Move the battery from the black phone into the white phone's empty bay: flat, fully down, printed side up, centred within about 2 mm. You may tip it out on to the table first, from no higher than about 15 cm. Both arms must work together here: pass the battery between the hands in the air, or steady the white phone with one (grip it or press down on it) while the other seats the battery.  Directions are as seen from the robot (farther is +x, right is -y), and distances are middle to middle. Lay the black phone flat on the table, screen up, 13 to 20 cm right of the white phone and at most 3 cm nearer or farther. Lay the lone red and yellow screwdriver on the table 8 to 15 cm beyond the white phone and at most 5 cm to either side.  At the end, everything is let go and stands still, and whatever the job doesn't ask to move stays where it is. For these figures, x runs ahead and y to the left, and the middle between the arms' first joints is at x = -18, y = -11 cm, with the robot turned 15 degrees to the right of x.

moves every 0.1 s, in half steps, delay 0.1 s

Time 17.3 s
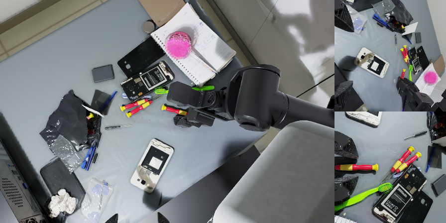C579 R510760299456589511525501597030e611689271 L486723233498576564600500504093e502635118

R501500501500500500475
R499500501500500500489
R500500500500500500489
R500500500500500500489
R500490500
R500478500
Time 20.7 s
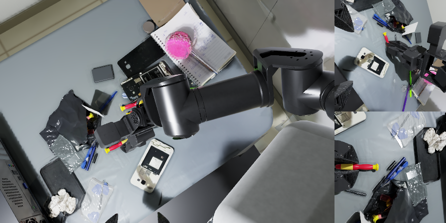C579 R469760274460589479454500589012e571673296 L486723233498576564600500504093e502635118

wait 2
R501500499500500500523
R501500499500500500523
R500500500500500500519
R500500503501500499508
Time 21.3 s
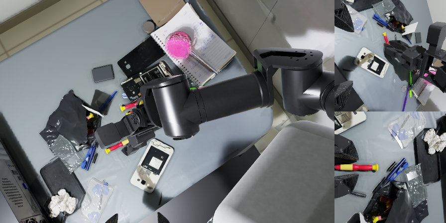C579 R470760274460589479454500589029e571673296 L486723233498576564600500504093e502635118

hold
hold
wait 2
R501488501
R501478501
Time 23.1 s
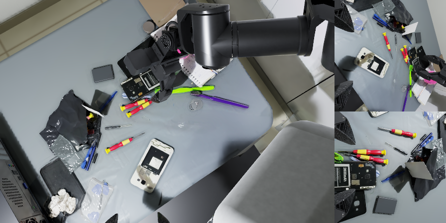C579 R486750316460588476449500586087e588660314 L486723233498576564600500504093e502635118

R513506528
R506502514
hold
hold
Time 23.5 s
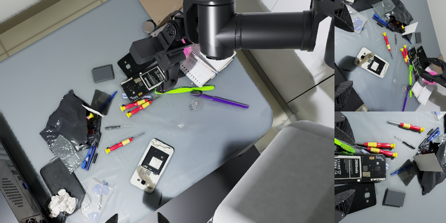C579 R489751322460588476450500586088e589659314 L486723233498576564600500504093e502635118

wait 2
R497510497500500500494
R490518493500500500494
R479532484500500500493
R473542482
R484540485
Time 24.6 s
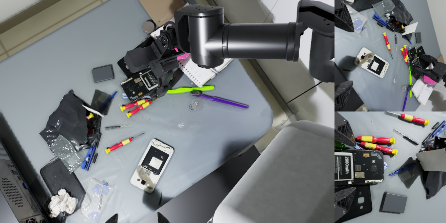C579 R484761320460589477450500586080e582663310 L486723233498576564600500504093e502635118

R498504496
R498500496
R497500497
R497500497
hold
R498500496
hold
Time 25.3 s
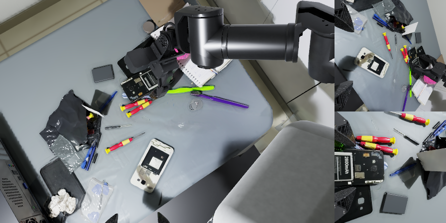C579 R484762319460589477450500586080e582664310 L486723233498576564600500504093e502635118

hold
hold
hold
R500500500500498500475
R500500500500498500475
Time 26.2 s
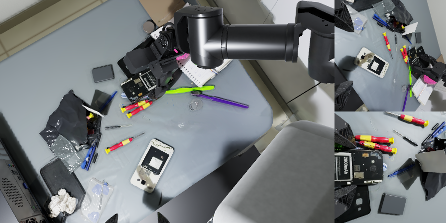C579 R484762319460588476449500586074e582663310 L486723233498576564600500504093e502635118

R501496501
R501490501
R500472500
R496454499
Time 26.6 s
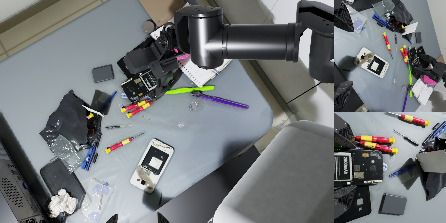C579 R485761319460589476449500586074e582663310 L486723233498576564600500504093e502635118

R487450496
R486456498
R491474498
R494484500
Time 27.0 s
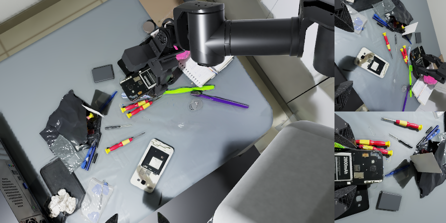C579 R484755318460589477449500586074e584661312 L486723233498576564600500504093e502635118

R496490502
R494490500
R494490500
R494492500
R496494499
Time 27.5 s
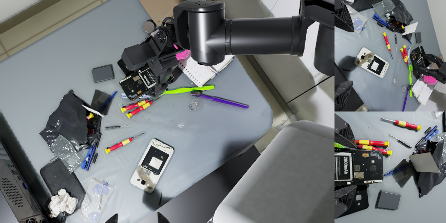C579 R484754319460589476449500586074e584661313 L486723233498576564600500504093e502635118

R496496499
R499496499
hold
hold
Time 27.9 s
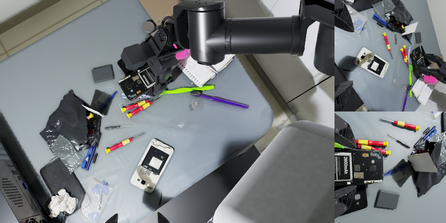C579 R483753318460588476449500586074e584660313 L486723233498576564600500504093e502636118

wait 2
R503492497493508499490 L503500508501498490500
R505482494486514498490 L507500517502494483500
R509468490476524497490 L502496534507488471500
R512456484466532496490 L508498545508484459500
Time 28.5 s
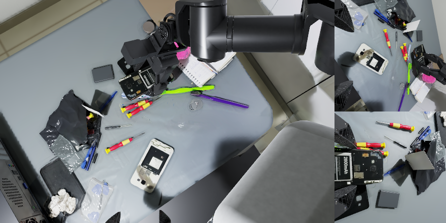C579 R484750317459587472456508589074e585660313 L489723235504576565599489506093e504641119

R513456482461536495490 L500498551509482457500
R513464482461536495490 L502494555510482456500e508590548
R515474481460536497490 L501496552509482454500e499582550
R516478479459538495490 L497500551509482457500
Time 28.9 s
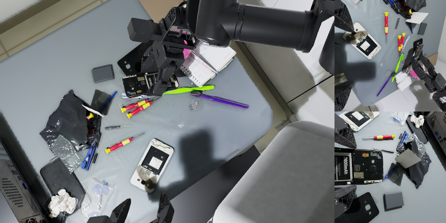C579 R487742313453579460480534592074e589662313 L493723245522568570588455515093e509658128

R517482481459540495490 L499500552510482456500
R516480479459538495490 L507500552509482451500
R519482479459538495490 L506500551509482451500e490550547
R517480481459538495490 L504498552510482453500e481536536
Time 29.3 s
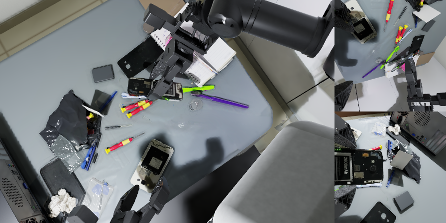C579 R490738309444568453505560580074e594667309 L495722254534553577566427521093e510672140

R519480479457540494490 L508508545507484453500
R514480478457540494490 L513504549506484452500
R514480475457538497490 L516500552507484450500e492526536
R516480476457538497490 L513498552509484451500e483518522
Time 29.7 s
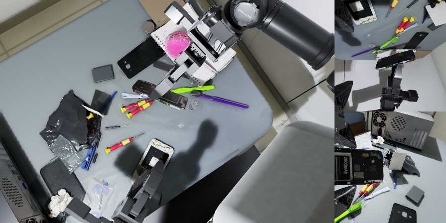C579 R494733305434557452528579555074e599674301 L498722264540535584534409522093e510679148

R517480478456540495490 L517508544506486452500
R516480476455540497490e546534439 L517506547507484450500
R517482475456538498490e562526443 L517502550507484450500e497516527
R528494472459534492490 L518502551507484450500e487512521
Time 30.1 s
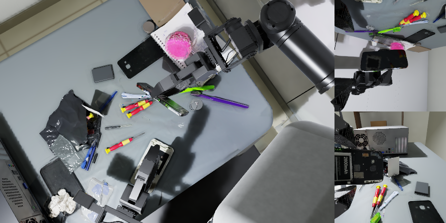C579 R496728302421544457540590518074e605682289 L500721274539516591497402518093e509683154

R518494471467526495490 L524506545506488452500
R513494479479518497490 L524504545509486451500
R505494486489508501490 L513500539506488463500
R501498490 L512500529504492471500e481506507
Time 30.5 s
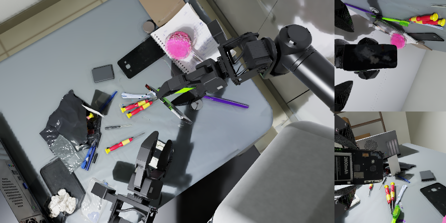C579 R500726298416539463545589493074e613685279 L503722283532499595464408511093e509686159

R497498495 L505498515504496487500e473500494
R497498495 L513504501
R498498496
R498498496
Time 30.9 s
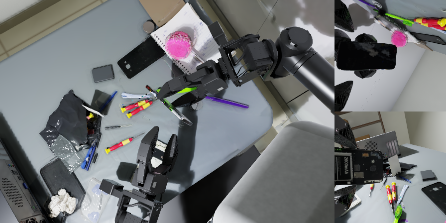C579 R500726298415539463544589492074e613686279 L504722285529495596455411509093e507686160

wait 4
L503500511500500500493
L505500521500500500493
L512498532500500500492e478504507
L512498535500500500495e469504505
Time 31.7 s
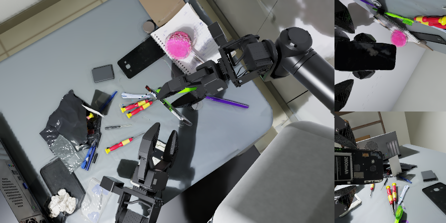C579 R499726298415538463544590492074e613686278 L504722288528495596455411508087e507687161

L516494527
L511494521
L507498517e475502501
L507498517e466500499
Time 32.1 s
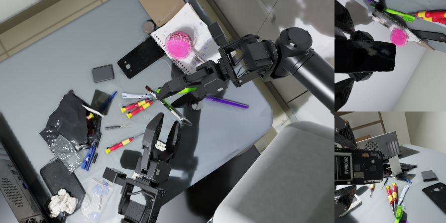C579 R499726297415538463544590492074e613686278 L506722293528495596456411508084e503687162

L511496512
L509494514
L503496511
L503498511e475500501
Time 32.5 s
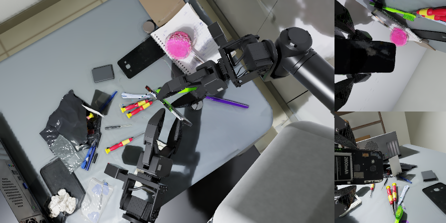C579 R499726297415538463544590492074e613686278 L507721296529495596456411508084e499688162

L505500510e470500500
L509498505
L506496503
L499496501501500499471
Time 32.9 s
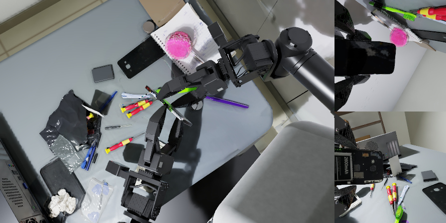C579 R499726297415538463544590492074e613686278 L508722297529495596456411509084e496688163

L499496501501500499471
L500498500500502500476
L501500501500502500482
L501500501500500500482
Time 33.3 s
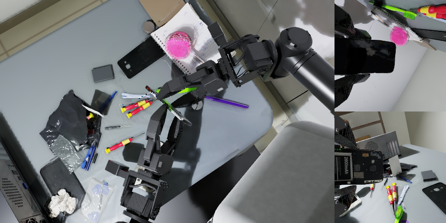C579 R499726297415538463544589492074e613686278 L507721297529494596455411508074e495688163

L501500501499500499482
hold
hold
hold
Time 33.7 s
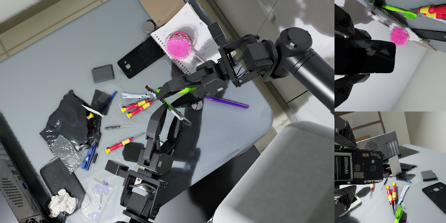C579 R499726298415538463544589492074e613686278 L507721297529495595455411509074e495688163

hold
R501500499500500500517
R501500499500500500517
R500500500500500500515
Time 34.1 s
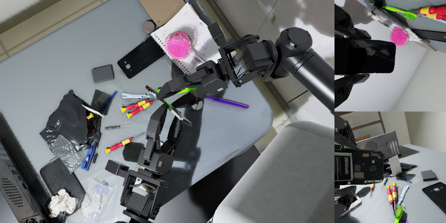C579 R499726297415538463544590492079e613686278 L508722297530495595455411509074e495688163

R502504504501502499507
R502504504
R502502504
R500502503
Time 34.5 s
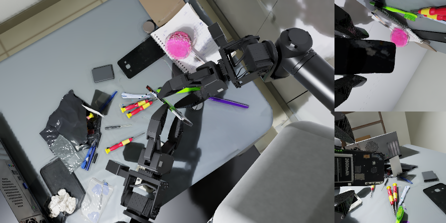C579 R499726297415538463544590492090e614686278 L508722297530495595455411509074e495688163

hold
R510496507
R522490512
R542484525507498495500 L505510488500502506490
R556478534512496492500 L512522478501504511490e479494487
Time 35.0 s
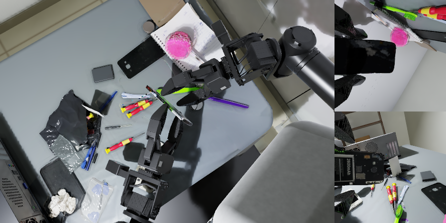C579 R502725299416539463544589493090e615685279 L508722297530495595456411509074e495687163

R537484525510498495500 L510520482500502508490e478494488
R531488525515496492500 L520530472501504511490
R538486529520492486500 L529544459501508517490
R536482538522494487500 L526550459498506517490
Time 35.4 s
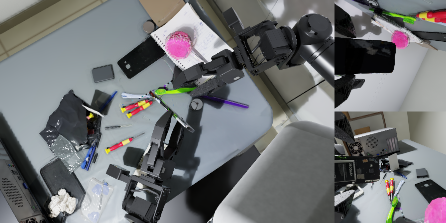C579 R509722303418545464549587500090e621682281 L510724294531495595462408508074e492687161

R521494519518496492500 L525548460497506519490
R516506501514496494500 L527550455498508523490
R511508497508498494500 L521540465498506517490
R521514495518496489500 L513532477491506519490
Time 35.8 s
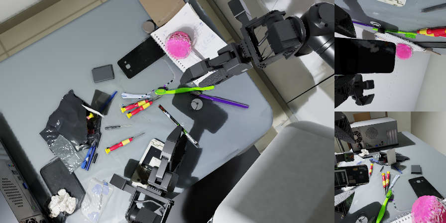C579 R515721307423555468554583513090e624679284 L515734285536500593477403509074e491685157

R531522493529492483500 L509528484486508525490
R536526489533490481500 L505522488480508528490
R535524488533490481500 L498516496479506529490
R536526487534490480500 L497510497482506529490
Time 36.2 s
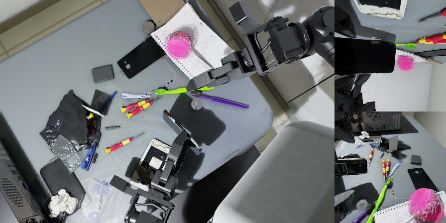C579 R521726306432570477563571532090e628679282 L517741282540519590496403522074e491683153

R535524488534490480500 L499510499482506529490
R535524488533490481500 L500510500479506529490
R536524487533490481500 L500506500480506531490
R536526484531490480500 L501504501482506529490
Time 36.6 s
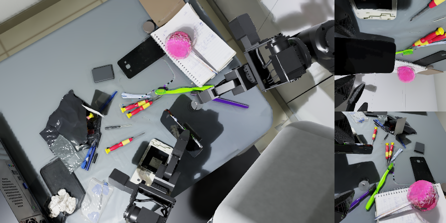C579 R528731305445583492569550552090e632678278 L516744282537541584518409536074e490681151

R534526483531490480500e520494483 L503506500480506531490
R521528476529490483500e513500479 L497502495482506529490
R511530467526490483500 L490494493484504526490
R491528457519492488491 L469490475487504523490e496490486
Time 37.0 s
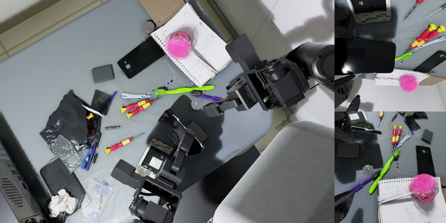C579 R534737303457590510571527565090e635678273 L515745280529559575538421547074e491681151

R476526452512494492491 L455484460490502518490e487480472
R475522456510494495493 L448488456491500516490
R478522459508496497493 L449488455491502513490
R477522460508496494495 L449488452491502513490
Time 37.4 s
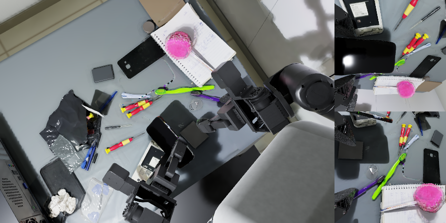C579 R531742297462591517570516570082e631682268 L509743275523567571548429552074e489678147

R478520459507496495500 L446488455491500513490
R483514471505496497500 L466492467495500509490
R484514473505496497500 L473496476496500507490
R483516474507496495500 L479498481496500504490
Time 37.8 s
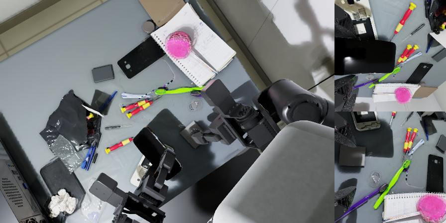C579 R527746290465591523569509572078e627685264 L500740266518572567553435555074e483672141

R483516471504498496500 L479498484496500504490
R486514477504498496500 L484498485
R488510481 L488500487497500503490
R492506488503498500500 L492500491
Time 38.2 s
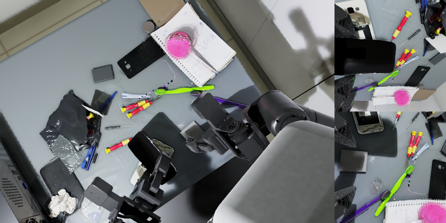C579 R525749286468591526568504573078e624687261 L496739263517573566555438556074e481670140

R494506492 L496502496
R494506486503498497500 L497502497
R492508485 L497502497
R491508484504498498500 L497502497
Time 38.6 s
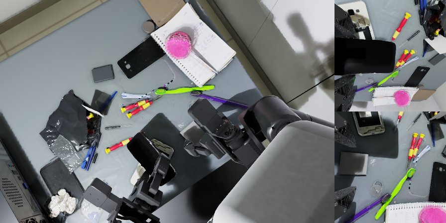C579 R524750284469591527568501573078e622687260 L496739263517573566555438556074e481669139

R495506490 L497504497
R497502489
hold
hold
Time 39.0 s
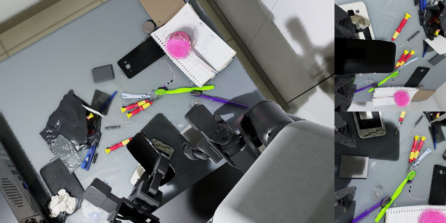C579 R523751283469591529567500574078e621688259 L496739263516574566555438556074e481669139

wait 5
R497510503500502500489
R495520506500504500489
R493532507499506501489
R492540509499508501494
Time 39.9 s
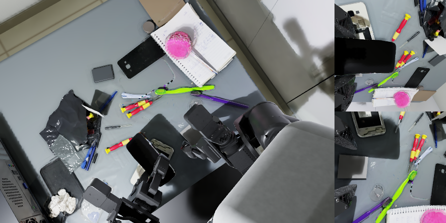C579 R522754284469591529569500572068e621688259 L496739263516574565555438556074e481669139

R496536507
R497528500
R497516503
R500512500
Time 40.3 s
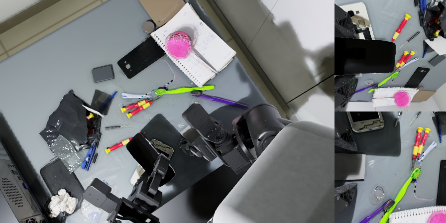C579 R521760285470591530571500570065e620688258 L496739263516574565555438556074e481669139

R499504501
hold
hold
hold
R499500501500500500471
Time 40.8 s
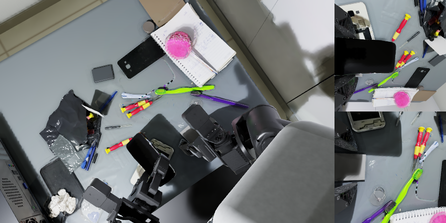C579 R521761284470591530571500570065e620688259 L496739263516574565555438556074e481669139

R500500500500500500471
R500500500500500500477
R501500501500500500483
R501498501500500500483
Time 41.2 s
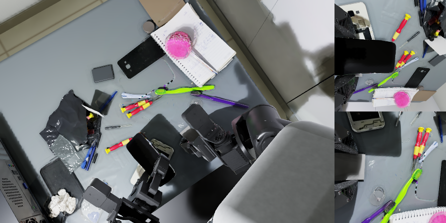C579 R521761285470591530571500570053e620688259 L496739263516574565555438556074e481669139

R501498501500500500483
R501486501
R503474503
R500468503
R499468501
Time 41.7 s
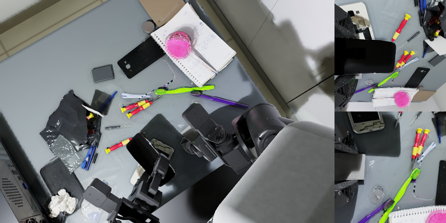C579 R521758285470591530571500571053e620688259 L496739263516574565555438556074e481669139

R497480500
R499492501
hold
hold
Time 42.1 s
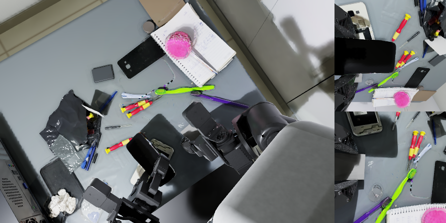C579 R521755285470591530571500570053e620688258 L496739263516574565555438556074e481669139

R498486517492502503490
R498474533484504509490
R493448574474508520490
R495434592463510526490
R496432606462514528490
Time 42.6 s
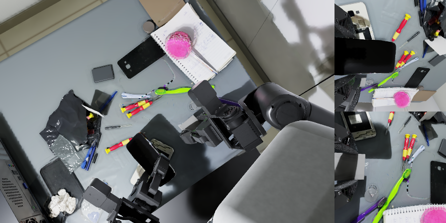C579 R519748290461591513571521567053e621687264 L496739263516574565555438556074e481669139

R497440594459514528490
R495456568458512529490
R496468553458512529490
R498476538456512528490 L508506509496502507490
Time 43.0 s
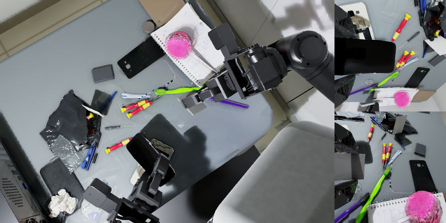C579 R517736304442581489567555550053e622684277 L496739263516574565555438556074e481670140

R496476537455512527490 L517512517491504513490
R496474537453510528490 L539516540487506521490
R495474539455510529490 L550524555483508528490
R495474539455512529490 L563524564482510529490
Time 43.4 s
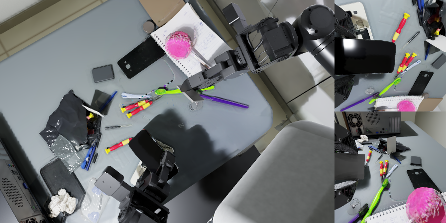C579 R516730309425559469555581522053e621681284 L498744266506582557565453560074e484677147

R493474534453512528490e482474556 L562524566480510531490
R491472535453512528490e475470561 L563524567480510531490
R498480533456508525490 L563524567480510531490
R496486523466506520490 L560528562483508528490
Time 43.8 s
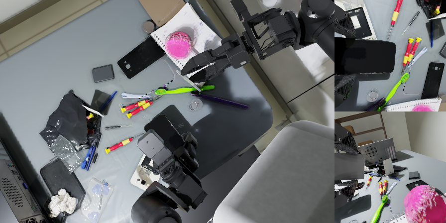C579 R514724315413529461536593489053e616677294 L508751277488590543576481562074e495689168

R491486522477506514490 L557532556483508525490
R493492510489502506490e492480527 L539540535488506516490
R497498503e508482518 L524540524495504509490e495504544
R505506497 L506532508e479502521
